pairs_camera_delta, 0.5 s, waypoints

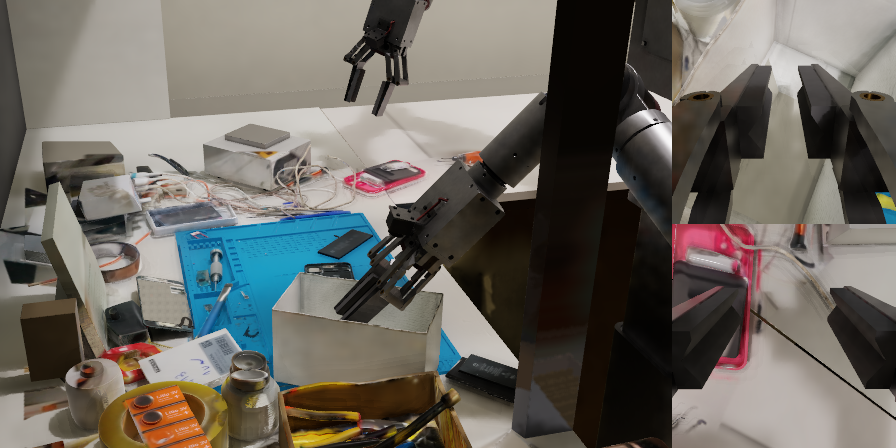R 51 -213 1501, -31 88 36, -77 -45 45, 50. L 17 98 931, -67 69 28, -13 -48 87, 15. Camera 561, 0 -91 -42

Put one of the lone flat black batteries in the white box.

R: position x=+0 y=+0 z=+0 rotation rx=-0.1 ry=+0.0 rz=+0.0 grip=-1 | L: position x=+11 y=+7 z=-9 rotation rx=-23.5 ry=+23.3 rz=+11.0 grip=+1
